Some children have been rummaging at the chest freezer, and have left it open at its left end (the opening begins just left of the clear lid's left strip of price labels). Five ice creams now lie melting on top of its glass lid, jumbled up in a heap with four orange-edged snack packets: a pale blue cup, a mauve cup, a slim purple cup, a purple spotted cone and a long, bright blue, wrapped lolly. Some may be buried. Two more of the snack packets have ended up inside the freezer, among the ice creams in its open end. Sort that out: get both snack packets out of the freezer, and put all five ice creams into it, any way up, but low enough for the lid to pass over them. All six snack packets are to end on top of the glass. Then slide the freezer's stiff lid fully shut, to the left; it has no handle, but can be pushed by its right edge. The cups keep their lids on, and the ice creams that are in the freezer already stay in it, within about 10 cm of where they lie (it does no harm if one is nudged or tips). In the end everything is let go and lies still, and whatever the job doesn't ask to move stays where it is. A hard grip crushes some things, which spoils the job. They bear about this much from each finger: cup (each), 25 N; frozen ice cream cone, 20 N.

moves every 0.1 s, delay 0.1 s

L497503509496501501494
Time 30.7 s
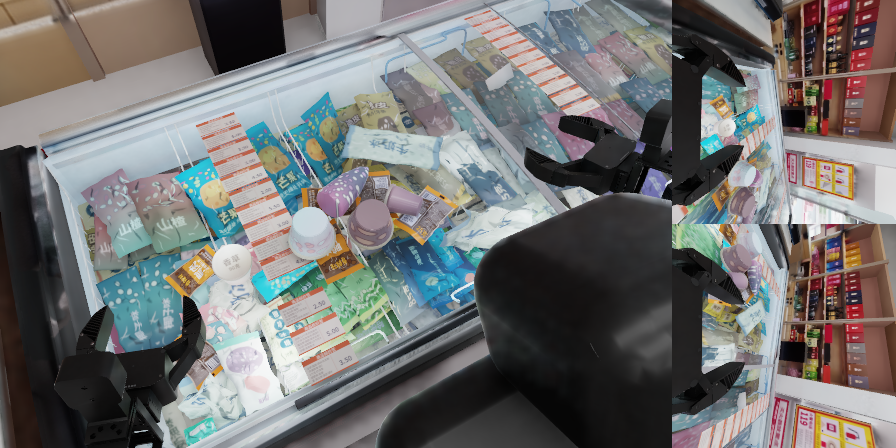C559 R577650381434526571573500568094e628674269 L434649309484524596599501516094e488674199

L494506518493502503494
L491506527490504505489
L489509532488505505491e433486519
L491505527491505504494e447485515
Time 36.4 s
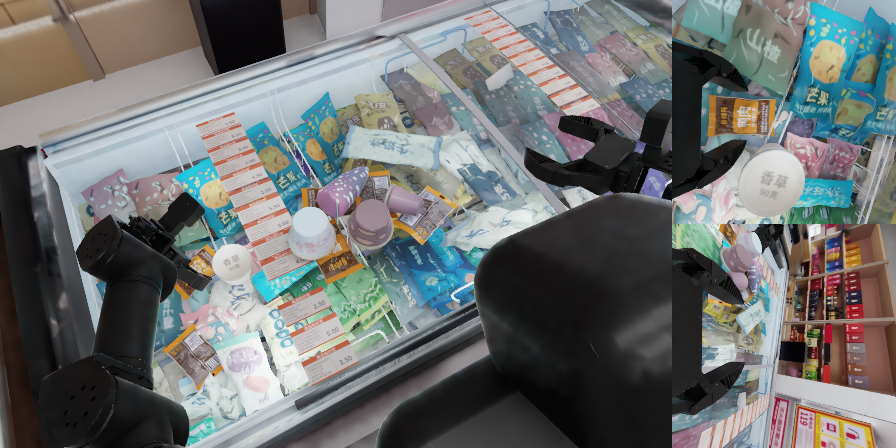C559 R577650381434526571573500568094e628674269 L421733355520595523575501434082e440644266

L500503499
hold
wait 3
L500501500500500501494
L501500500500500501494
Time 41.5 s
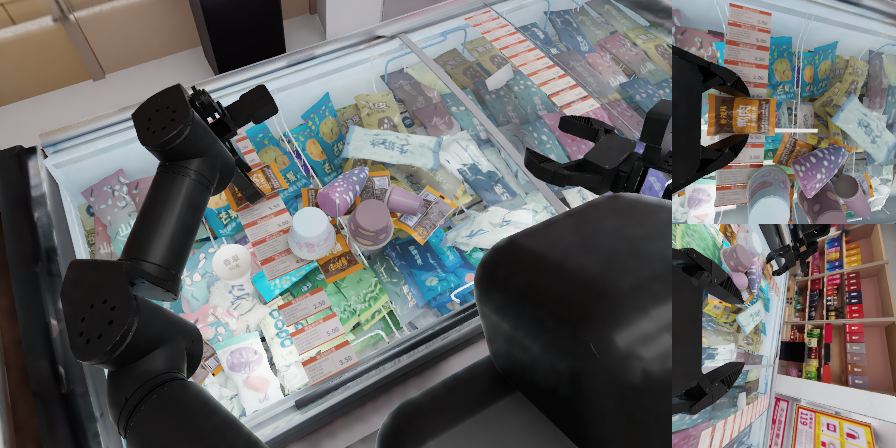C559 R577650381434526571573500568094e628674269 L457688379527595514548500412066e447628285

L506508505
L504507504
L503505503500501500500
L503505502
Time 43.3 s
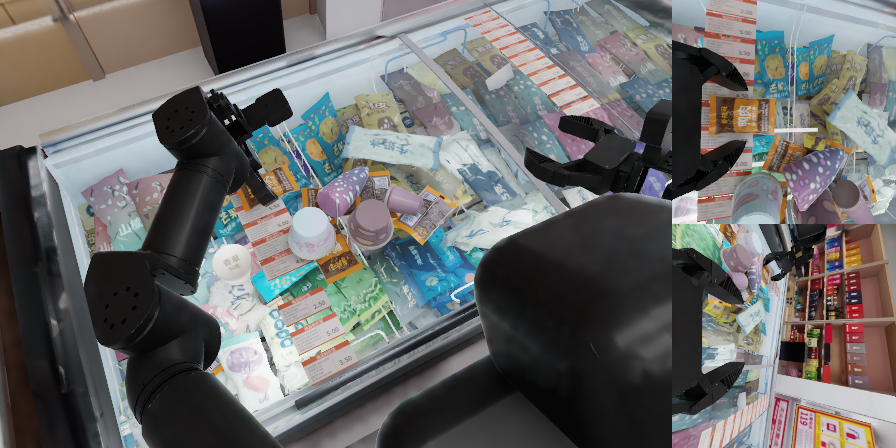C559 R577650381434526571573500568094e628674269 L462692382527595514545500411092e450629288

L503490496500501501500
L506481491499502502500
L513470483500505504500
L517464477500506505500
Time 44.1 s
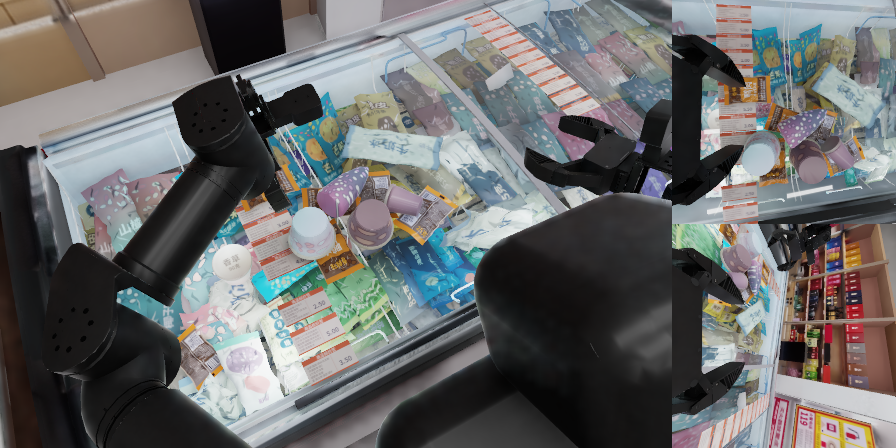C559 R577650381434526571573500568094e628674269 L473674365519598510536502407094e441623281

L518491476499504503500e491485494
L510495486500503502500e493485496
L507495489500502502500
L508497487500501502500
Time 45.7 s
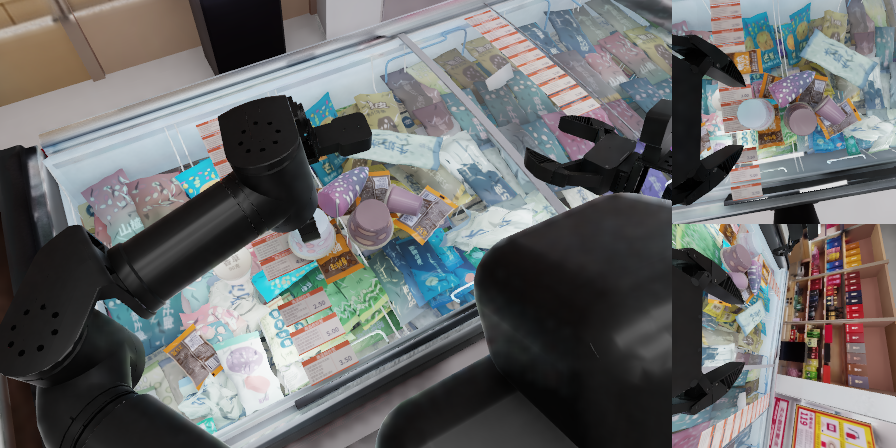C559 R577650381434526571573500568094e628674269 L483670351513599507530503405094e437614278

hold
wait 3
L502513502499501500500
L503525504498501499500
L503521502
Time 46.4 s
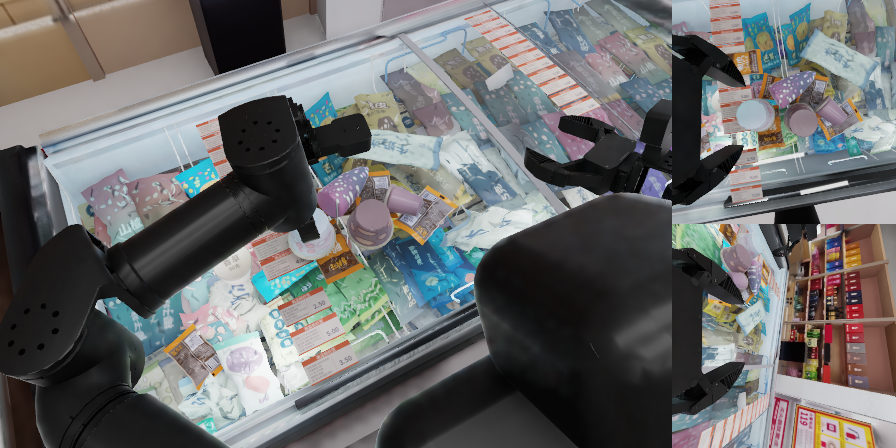C559 R577650381434526571573500568094e628674269 L484674352514599506529502404094e437615278

L502517502
L503517503
L503519501
L503515501
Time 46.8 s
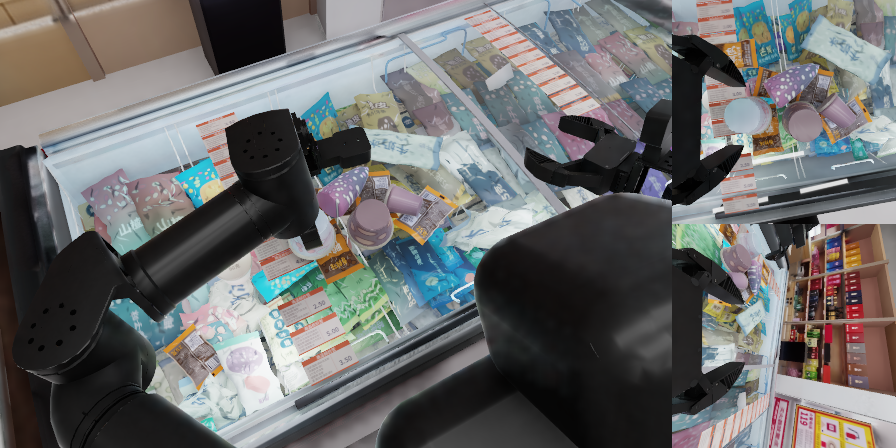C559 R577650381434526571573500568094e628674269 L485681352514599505529501404094e438619278

L502512501
L502510501
L502509501
L502507501
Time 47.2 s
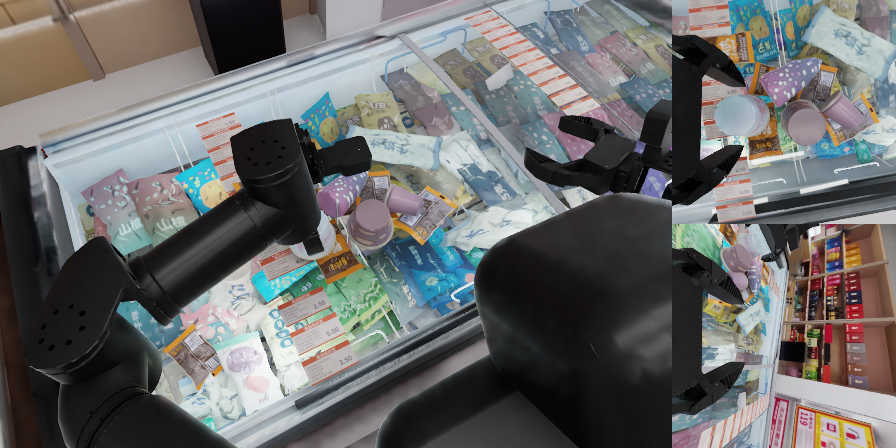C559 R577650381434526571573500568094e628674269 L485685352514599505529501404094e439622279

L501507501
L501507501
L501507501
L501504501
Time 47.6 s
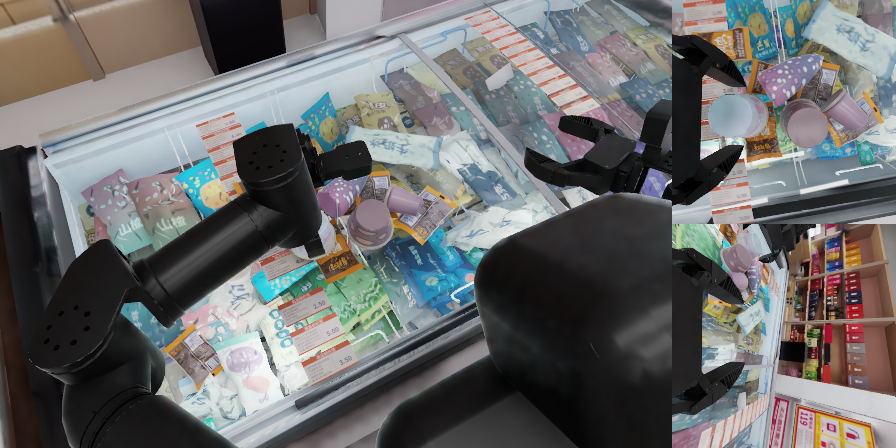C559 R577650381434526571573500568094e628674269 L485688352514599505529501404094e439623279

L501502501
hold
hold
hold
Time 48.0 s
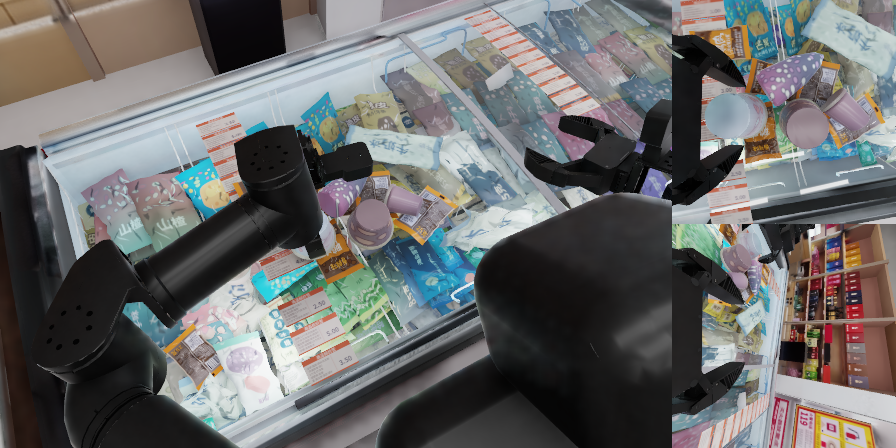C559 R577650381434526571573500568094e628674269 L486688352514599505529501404094e439623279

hold
L500500500500500500494
L500500500500500500494
L500500500500500500488
L500500500500500500488
L500500500500500500488
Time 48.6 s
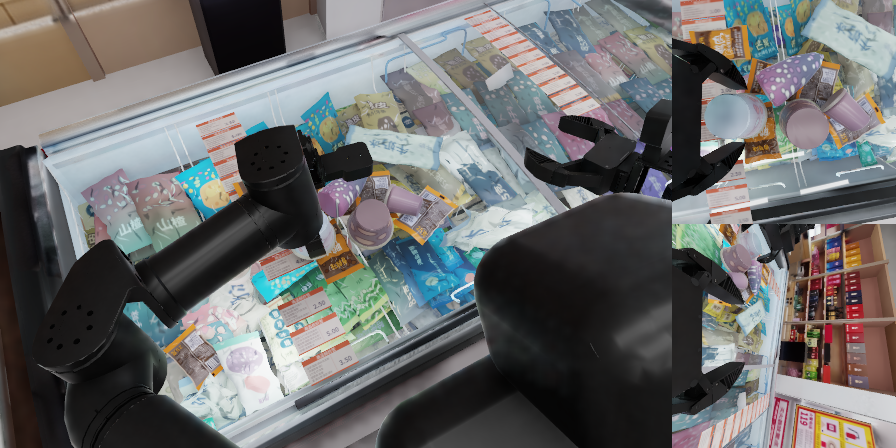C559 R577650381434526571573500568094e628674269 L486688352514599505529501404083e439623279

L500500500500500500488
L500500500499500500488
L500500500499500500488
L500500500500500500494
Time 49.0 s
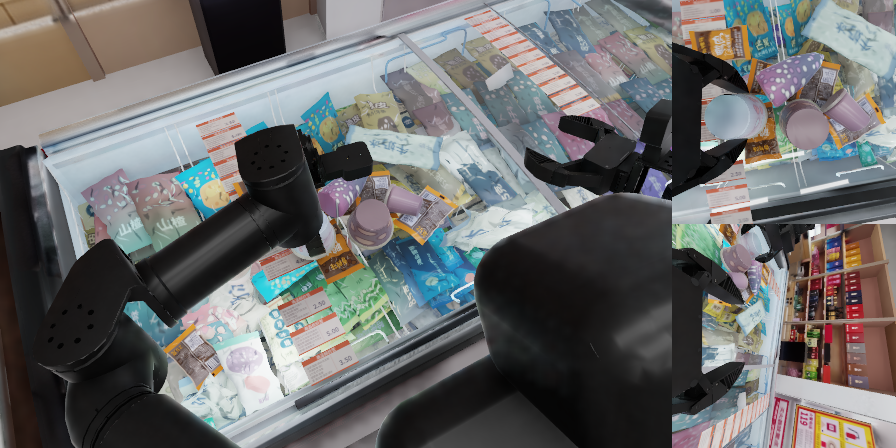C559 R577650381434526571573500568094e628674269 L486688353514599505529500404078e439623279

L500500500500500500494
L500491500500500500494
L500482500500500500504
L500469501
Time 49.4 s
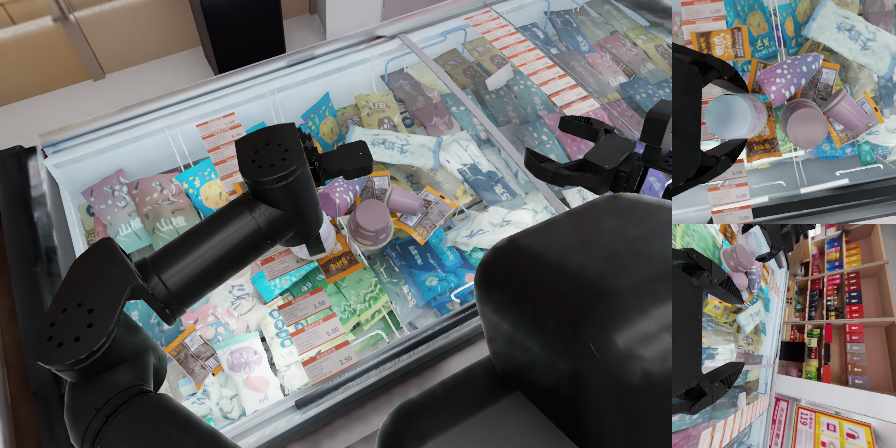C559 R577650381434526571573500568094e628674269 L486685352514599504529500404078e439621279

L500461501
L499473502
L499490502
hold
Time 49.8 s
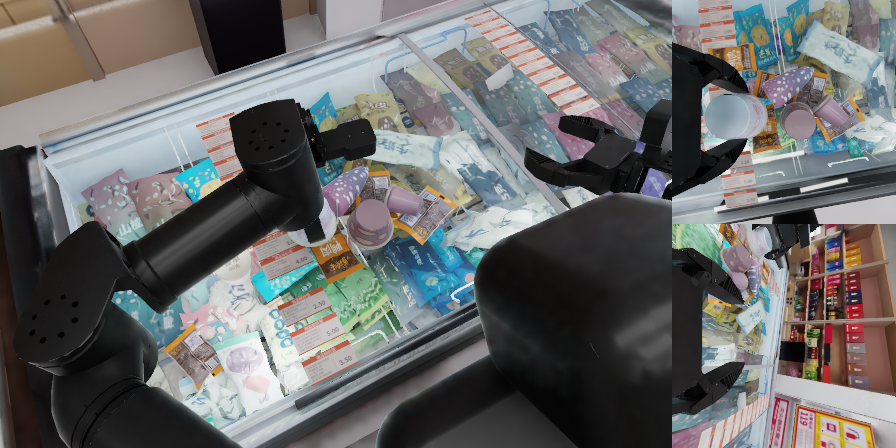C559 R577650381434526571573500568094e628674269 L486676353514599505529501404078e438616279

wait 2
L488500500
L476502500
L466504501
L463504501
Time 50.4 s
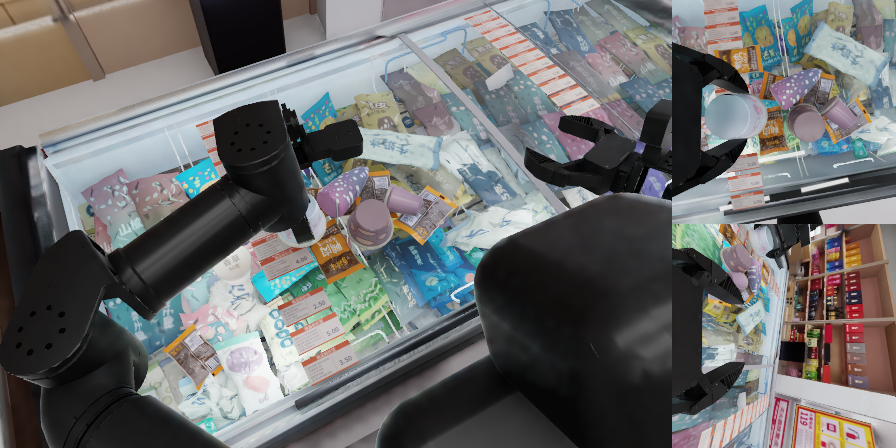C559 R577650381434526571573500568094e628674269 L478677353514599505528501404078e436616276

L463505501
L463505501500499501500
L463505501
L462505501
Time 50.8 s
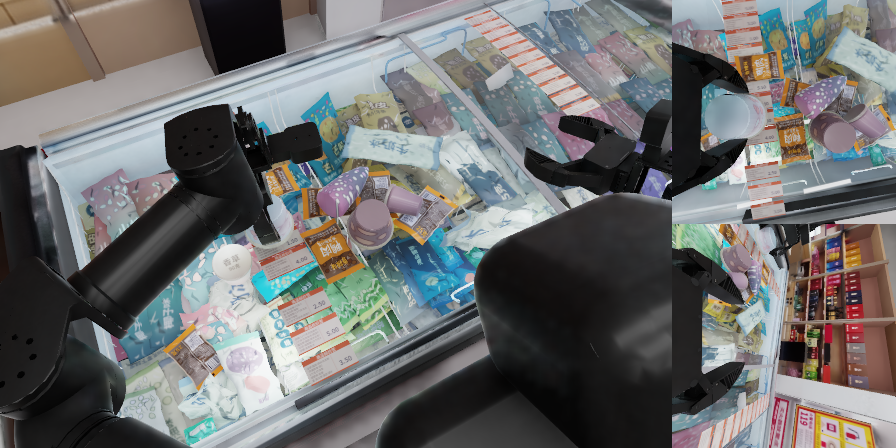C559 R577650381434526571573500568094e628674269 L463678353514599505528501404078e432616270

L462505501
L462505501500499501500
L462505501
L462505500
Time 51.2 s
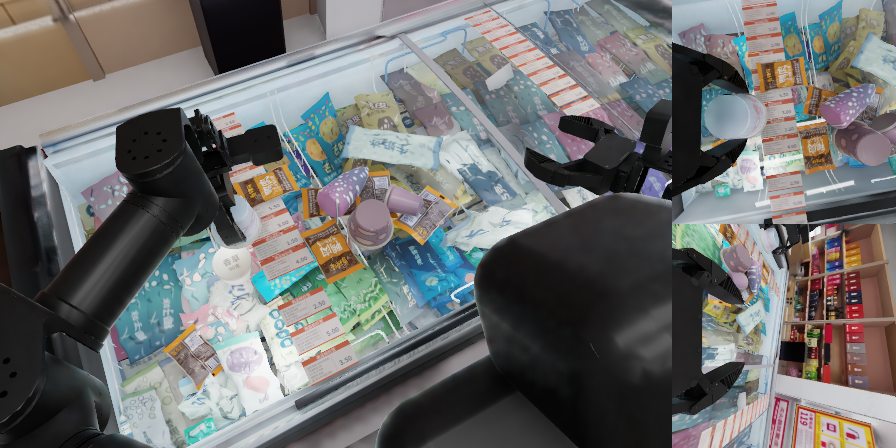C559 R577650381434526571573500568094e628674269 L449680353513599505528501404078e430616266

L462506500
L462506500499499501500
L463509500
L464512501
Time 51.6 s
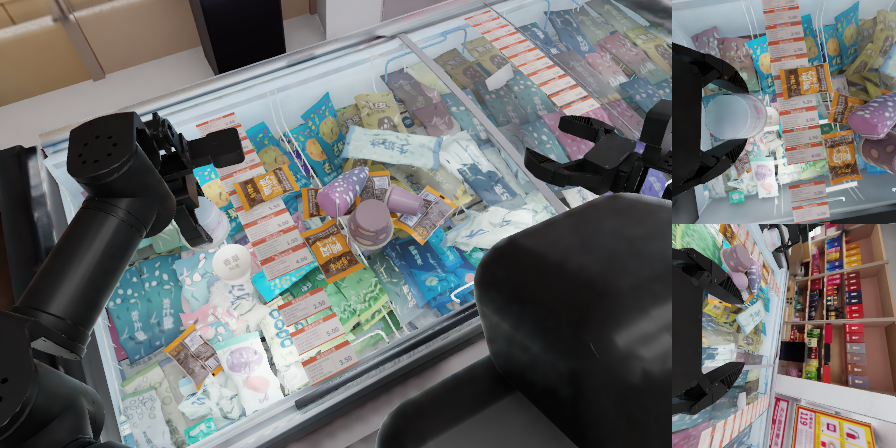C559 R577650381434526571573500568094e628674269 L434682353513599504529501404078e429616264

L465515501500499501500
L471522501
L477528502
L480531501499500501500
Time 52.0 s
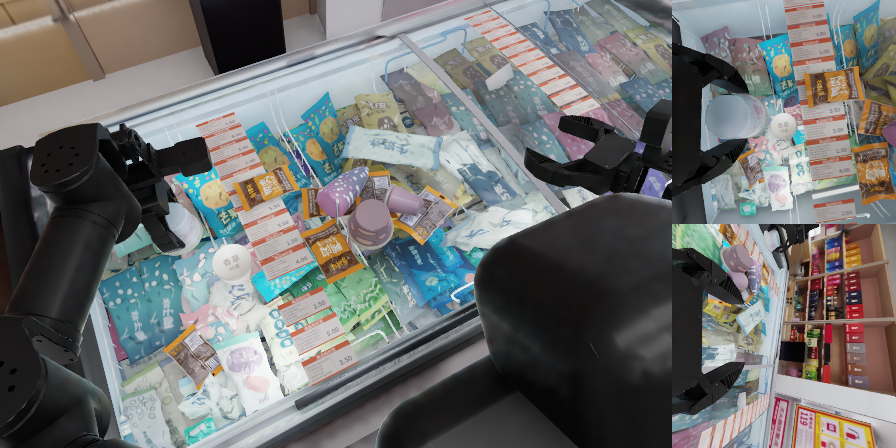C559 R577650381434526571573500568094e628674269 L422690354512599505529501404078e430619266

L487533501
L493536501
L497537501500500501500
L499537500
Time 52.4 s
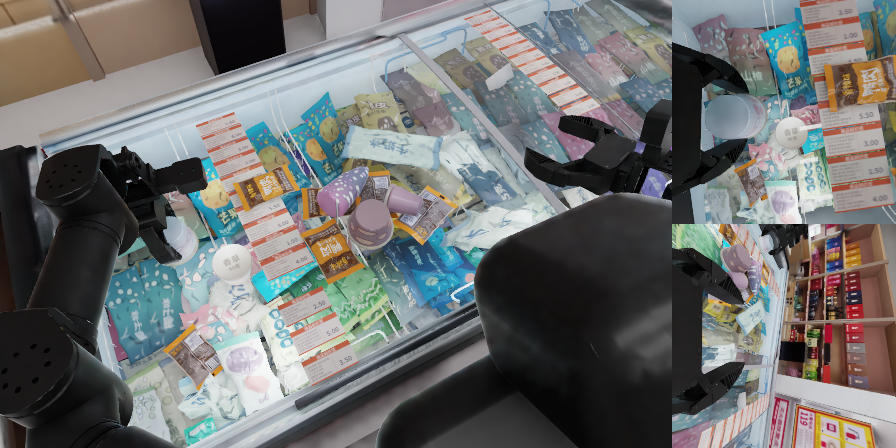C559 R577650381434526571573500568094e628674269 L418704355511599505529502404078e434624270

L503537500
L504535500
L502523500
L501518500
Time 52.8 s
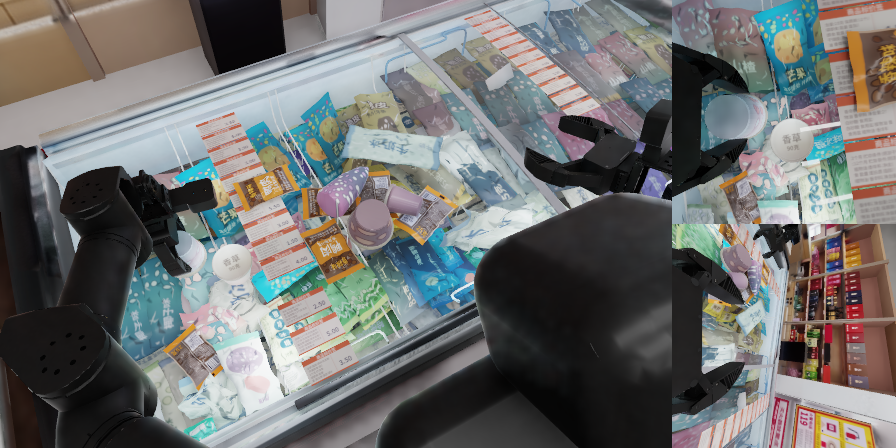C559 R577650381434526571573500568094e628674269 L419717355511599505529501404078e437629273

L501518501
L502518500
L501515500
L500511500
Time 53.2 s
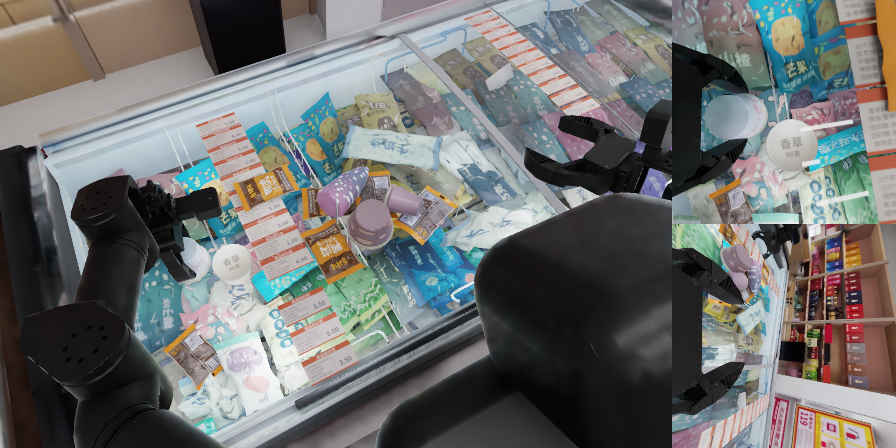C559 R577650381434526571573500568094e628674269 L420723355511599505529502404078e440632275

L500510500
L500508500
L501507500500500501500
L501507500
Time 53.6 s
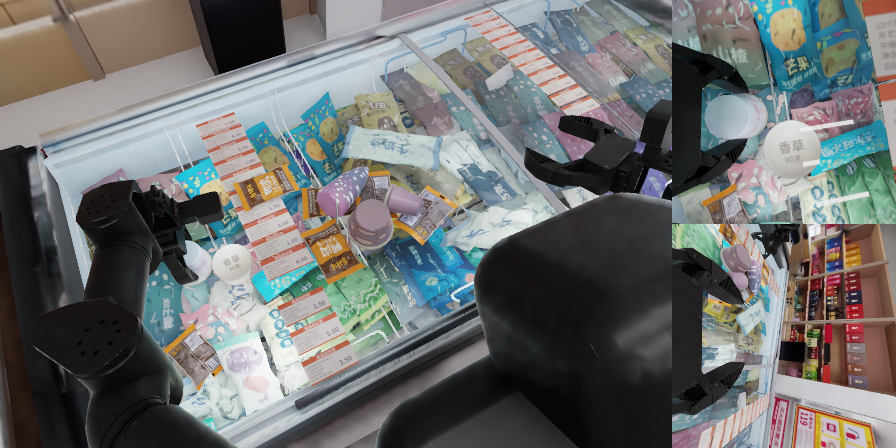C559 R577650381434526571573500568094e628674269 L420726355510599505530502405078e442634277

L502507501
L501506501
L500504500
L500502500
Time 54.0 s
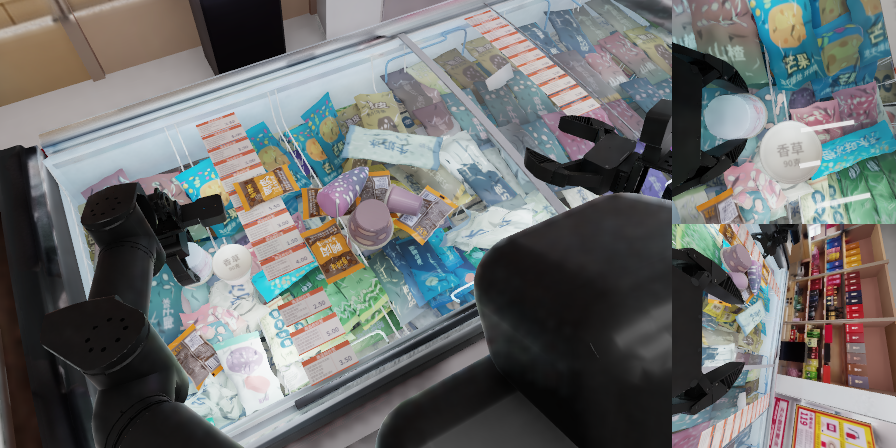C559 R577650381434526571573500568094e628674269 L420728355510599505530502404078e443634278

hold
hold
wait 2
L500500500499500501516
L500500500499500500516
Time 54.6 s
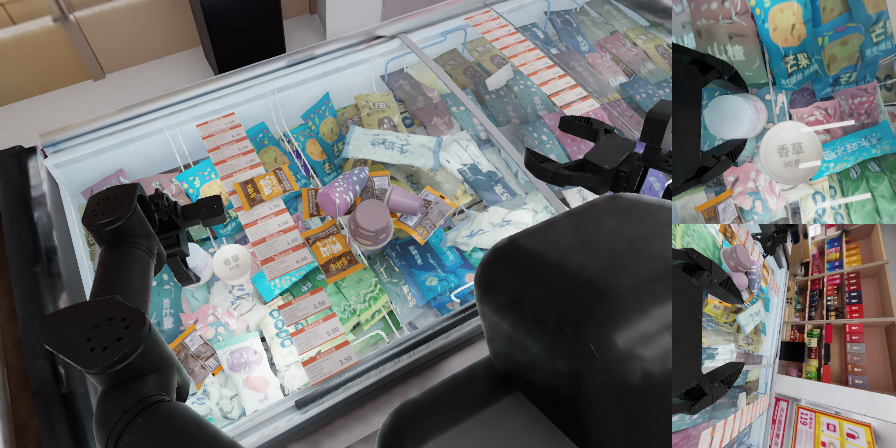C559 R577650381434526571573500568094e628674269 L420728355509599505530502404079e443634278

L500499500500500500513
L499498500500500500506
L500491500500504500500
L500484500500508501500
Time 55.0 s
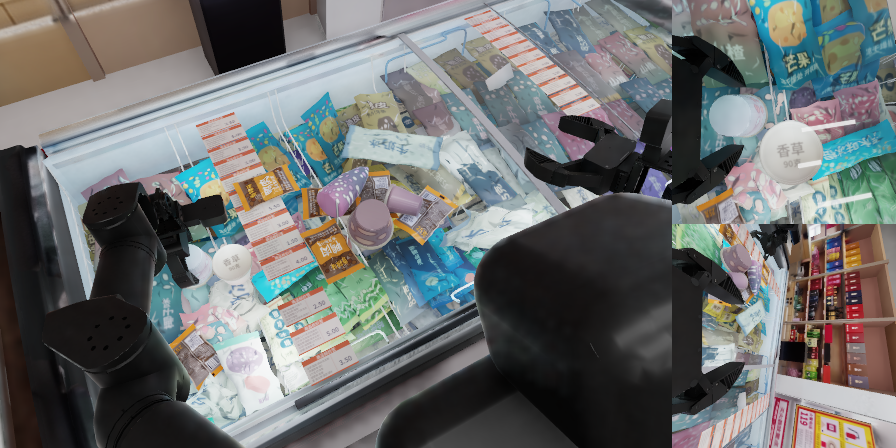C559 R577650381434526571573500568094e628674269 L421727355510599504527501404094e442633277

L499477496500514502500
L501473491500518502500
L502476484500519502500
L503481478500519502500
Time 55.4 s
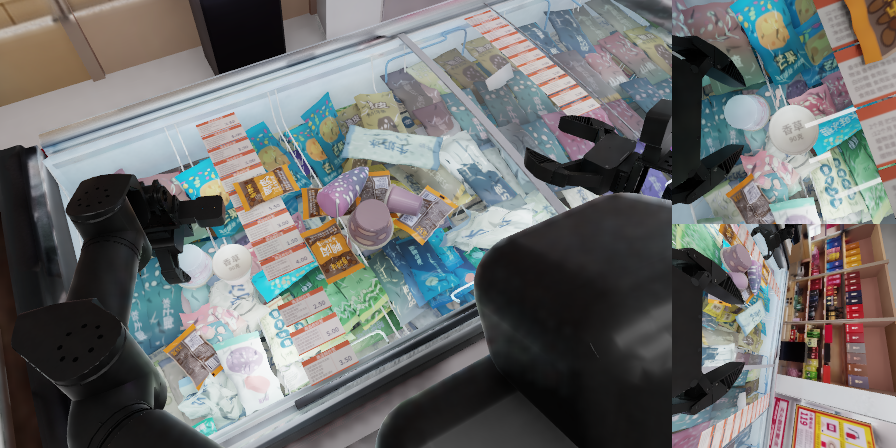C559 R577650381434526571573500568094e628674269 L421717352508600502504502400093e436629272

L505487471500518502500
L506490468500518502500
L508495466499518501500
L508498465499517501500
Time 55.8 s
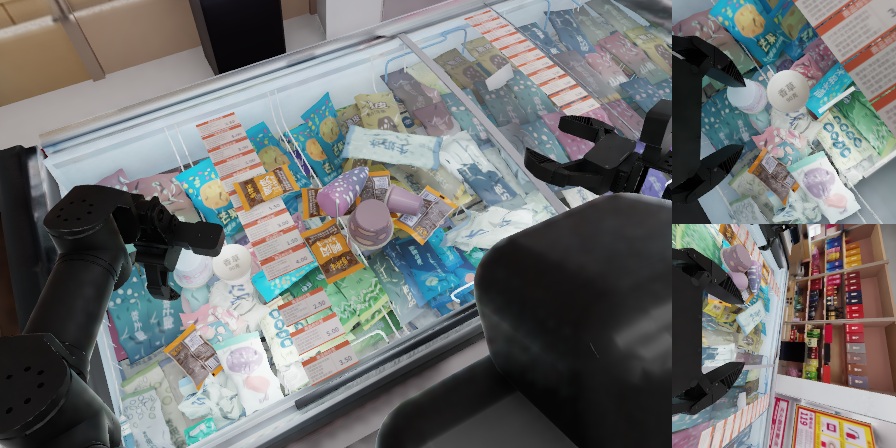C559 R577650381434526571573500568094e628674269 L423713339506600500478501402093e429625260

L505499475500512501500
L505500475500511501500e494501478
L507499469499514501500e493501475
L506500472499512500500
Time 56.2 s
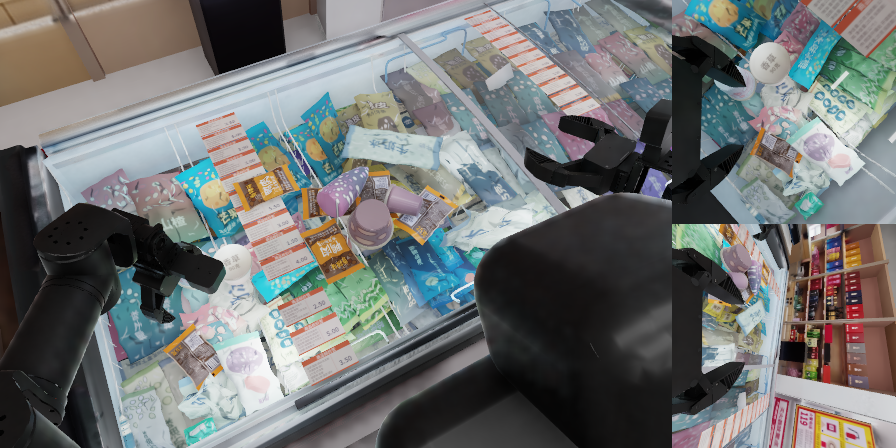C559 R577650381434526571573500568094e628674269 L425713327504600498460500408093e426623251

L506500474499512500500
L506500473500512501500
L505501473499511501500
L504501484499507500500
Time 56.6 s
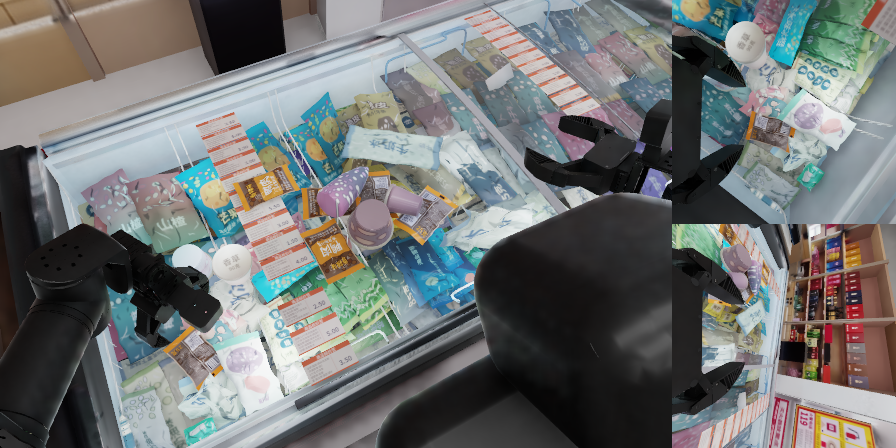C559 R577650381434526571573500568094e628674269 L428712317503600497445499416093e424622243

L503501488500505500500
L503500486500506500500
L503501485499506500500
L502501488499505500500
